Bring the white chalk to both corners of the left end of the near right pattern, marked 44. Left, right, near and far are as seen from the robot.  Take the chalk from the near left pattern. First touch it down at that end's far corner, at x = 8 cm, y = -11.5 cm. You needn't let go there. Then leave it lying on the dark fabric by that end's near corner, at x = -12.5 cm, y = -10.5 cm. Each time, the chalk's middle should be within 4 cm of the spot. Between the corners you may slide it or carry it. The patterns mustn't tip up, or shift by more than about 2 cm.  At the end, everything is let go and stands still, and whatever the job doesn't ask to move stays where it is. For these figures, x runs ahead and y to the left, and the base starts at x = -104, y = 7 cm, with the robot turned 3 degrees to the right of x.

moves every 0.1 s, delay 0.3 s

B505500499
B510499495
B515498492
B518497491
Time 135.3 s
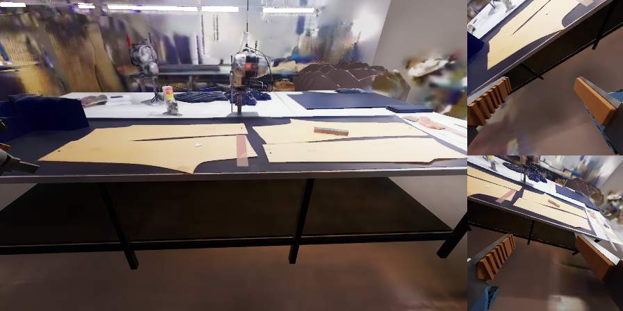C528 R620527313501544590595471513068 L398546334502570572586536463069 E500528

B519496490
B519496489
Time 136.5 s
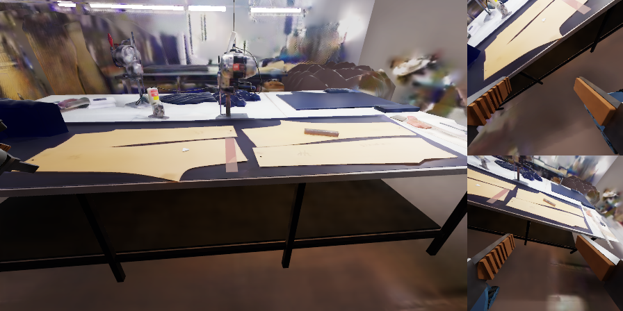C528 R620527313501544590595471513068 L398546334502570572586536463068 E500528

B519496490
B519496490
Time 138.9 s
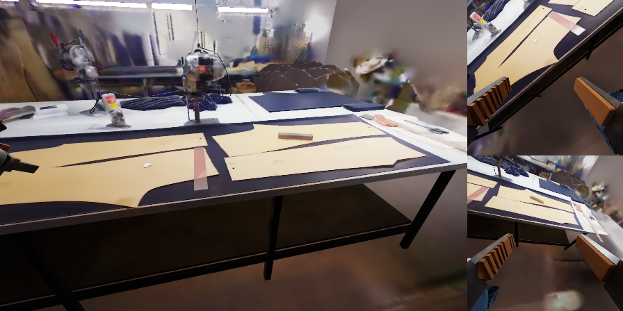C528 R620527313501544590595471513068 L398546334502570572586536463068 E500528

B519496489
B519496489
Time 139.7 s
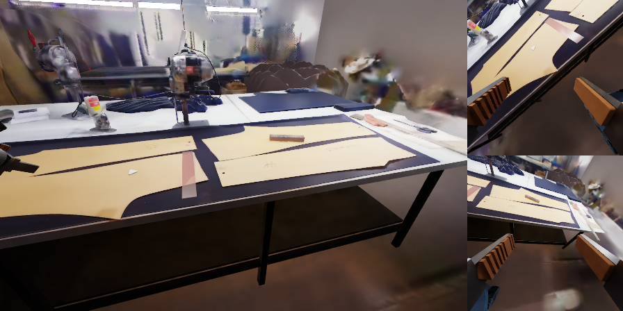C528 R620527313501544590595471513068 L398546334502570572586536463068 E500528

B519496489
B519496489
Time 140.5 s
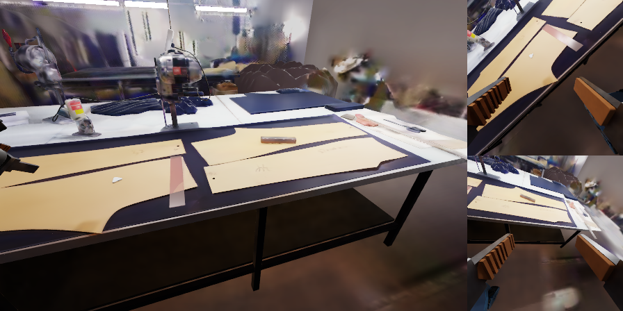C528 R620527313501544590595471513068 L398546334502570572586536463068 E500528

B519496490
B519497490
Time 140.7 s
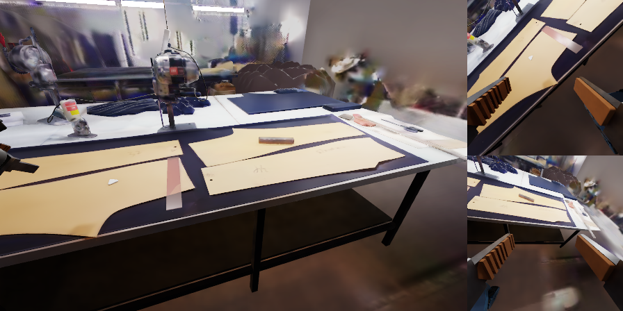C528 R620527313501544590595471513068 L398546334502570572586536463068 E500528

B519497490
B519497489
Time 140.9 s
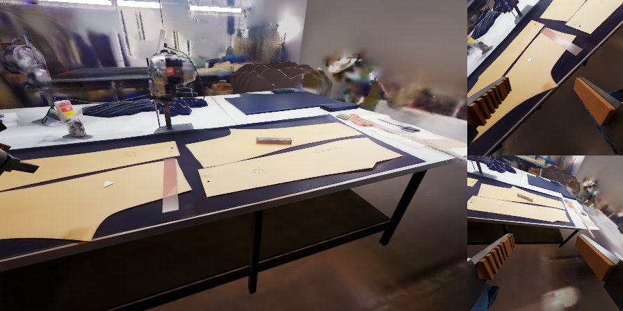C528 R620527313501544590595471513068 L398546334502570572586536463068 E500528

B519496489
B519496489
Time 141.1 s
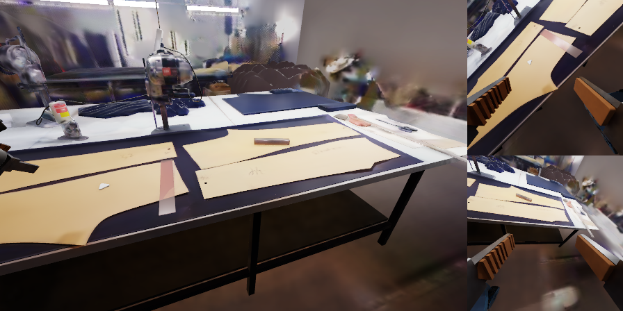C528 R620527313501544590595471513068 L398546334502570572586536463068 E500528

B519496489
B519497490
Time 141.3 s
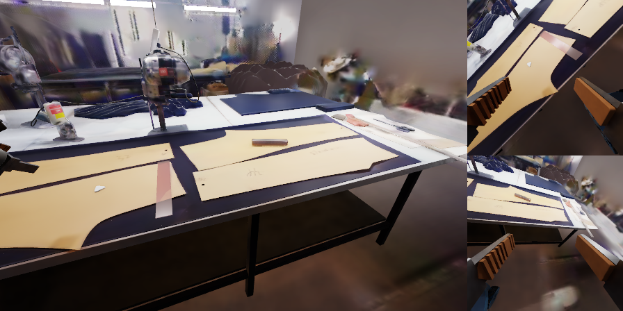C528 R620527313501544590595471513068 L398546334502570572586536463068 E500528

B519497490
B519497490
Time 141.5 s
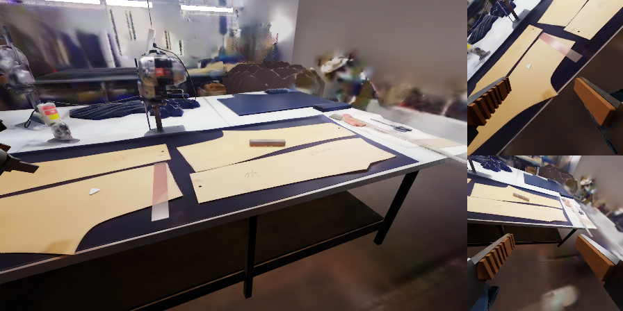C528 R620527313501544590595471513068 L398546334502570572586536463068 E500528

B519496489
B519496489
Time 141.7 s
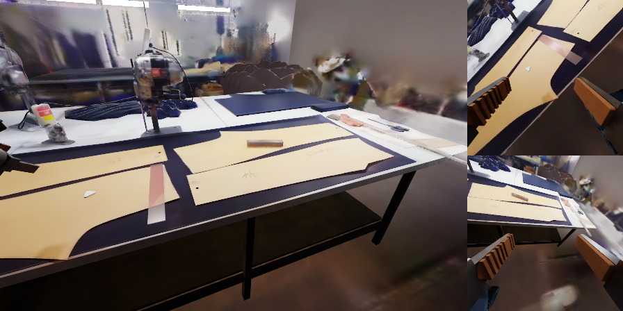C528 R620527313501544590595471513068 L398546334502570572586536463068 E500528

B519496489
B519497489
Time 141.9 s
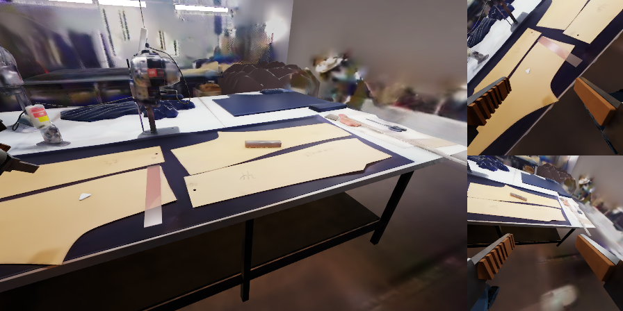C528 R620527313501544590595471513068 L398546334502570572586536463068 E500528

B519497490
B519497490
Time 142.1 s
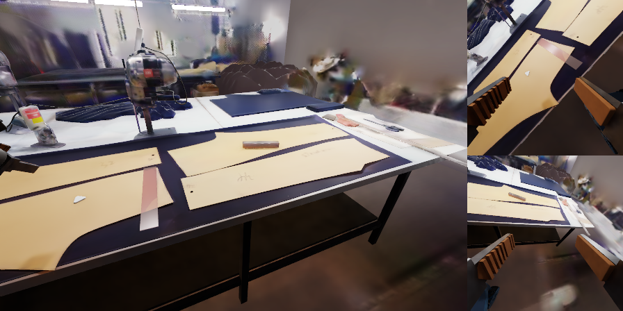C528 R620527313501544590595471513068 L398546334502570572586536463068 E500528

B519496490
B519496489
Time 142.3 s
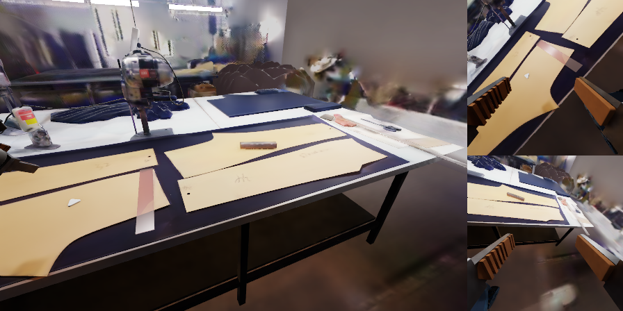C528 R620527313501544590595471513068 L398546334502570572586536463068 E500528

B519496489
B519497489
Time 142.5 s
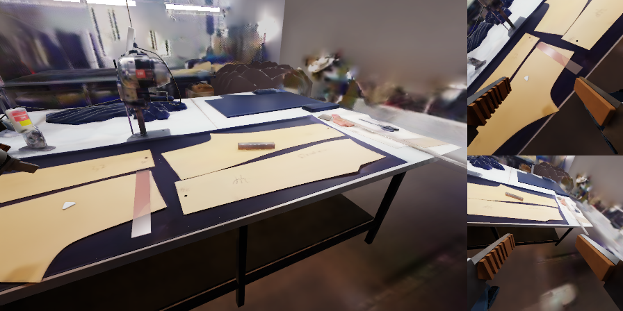C528 R620527313501544590595471513068 L398546334502570572586536463068 E500528

B519497489
B519497490
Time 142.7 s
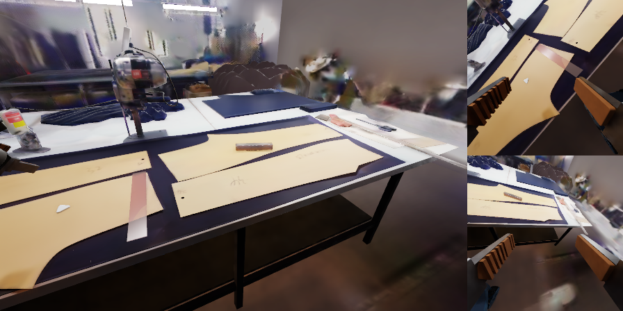C528 R620527313501544590595471513068 L398546334502570572586536463068 E500528

B519497490
B519496490
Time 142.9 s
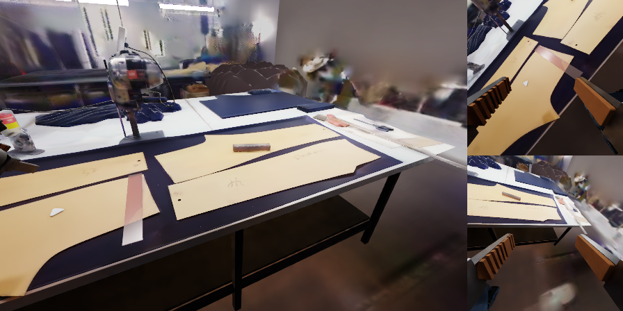C528 R620527313501544590595471513068 L398546334502570572586536463068 E500528

B519496489
B519496489
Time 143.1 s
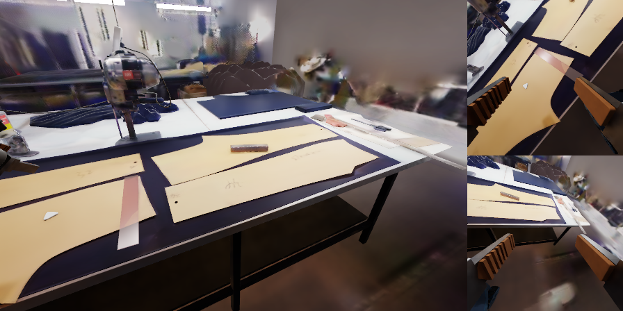C528 R620527313501544590595471513068 L398546334502570572586536463068 E500528

B519497489
B519497489
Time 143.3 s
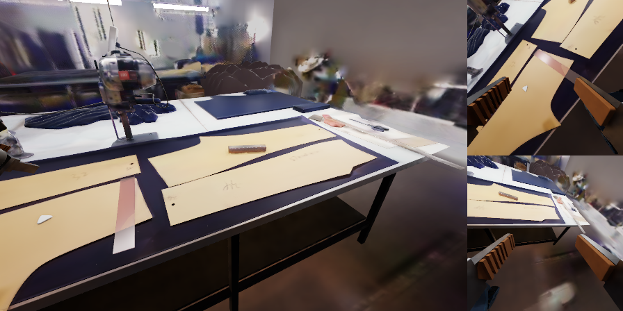C528 R620527313501544590595471513068 L398546334502570572586536463068 E500528

B519497489
B519497490
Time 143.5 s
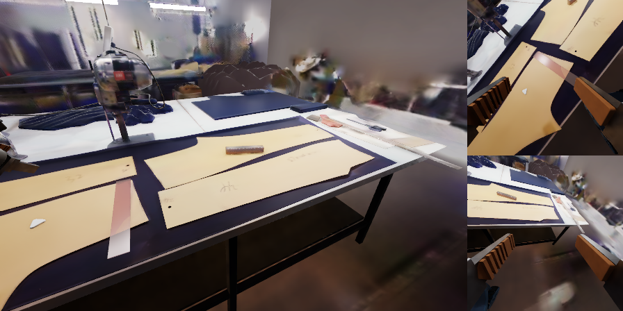C528 R620527313501544590595471513068 L398546334502570572586536463068 E500528

B519497490
B519496490
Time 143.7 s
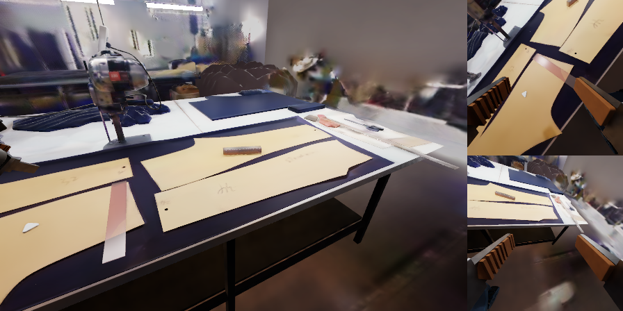C528 R620527313501544590595471513068 L398546334502570572586536463068 E500528

B519496489
B519496489
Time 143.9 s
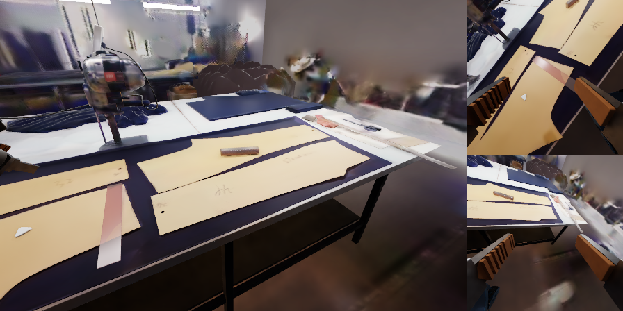C528 R620527313501544590595471513068 L398546334502570572586536463068 E500528

B519497489
B519497489
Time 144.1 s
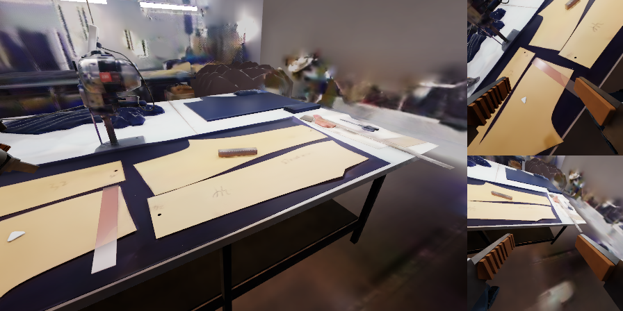C528 R620527313501544590595471513068 L398546334502570572586536463068 E500528

B519497490
B519497490
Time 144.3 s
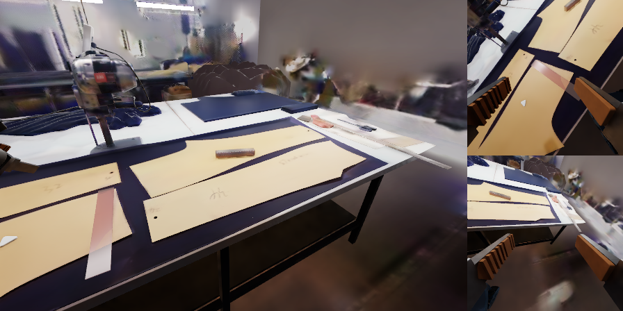C528 R620527313501544590595471513068 L398546334502570572586536463068 E500528

B519497490
B519497490
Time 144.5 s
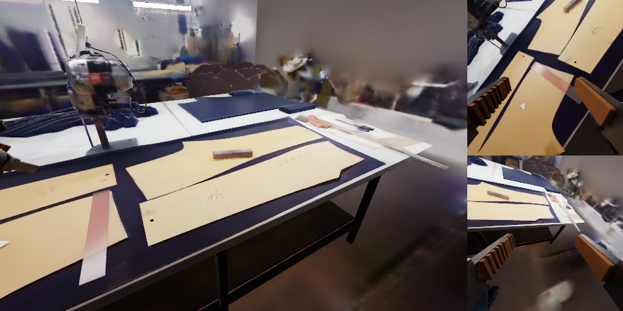C528 R620527313501544590595471513068 L398546334502570572586536463068 E500528

B519497489
B519496489
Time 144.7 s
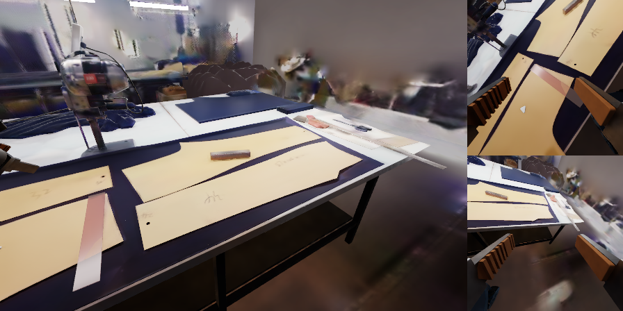C528 R620527313501544590595471513068 L398546334502570572586536463068 E500528

B519496489
B519496489
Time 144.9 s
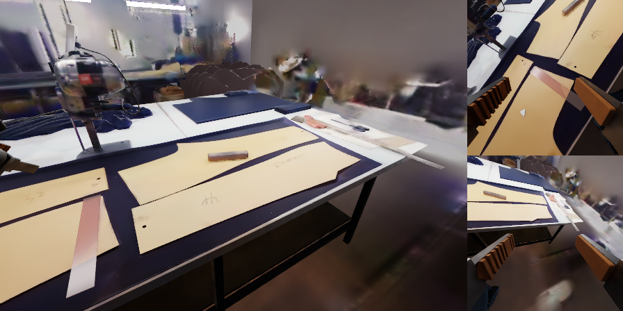C528 R620527313501544590595471513068 L398546334502570572586536463068 E500528

B519497490
B519497490
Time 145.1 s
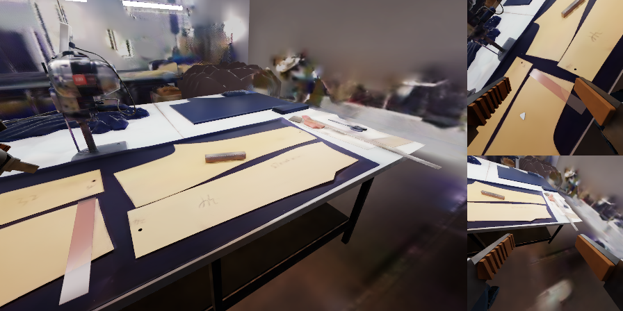C528 R620527313501544590595471513068 L398546334502570572586536463068 E500528

B519497490
B519497489
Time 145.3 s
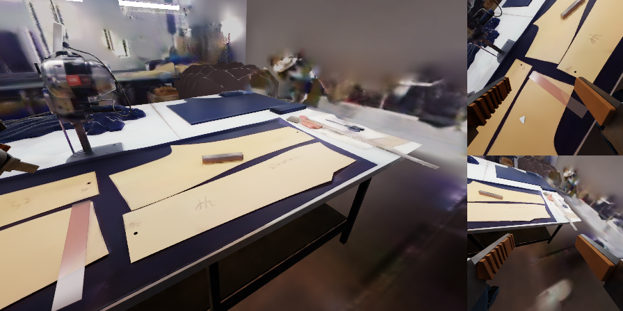C528 R620527313501544590595471513068 L398546334502570572586536463068 E500528

B519497489
B514498492
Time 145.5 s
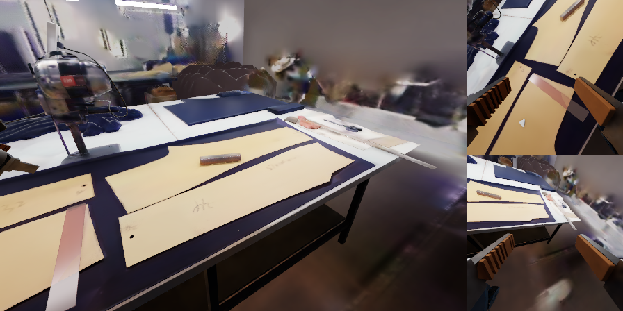C528 R620527313501544590595471513068 L398546334502570572586536463068 E500528

B509498495
hold
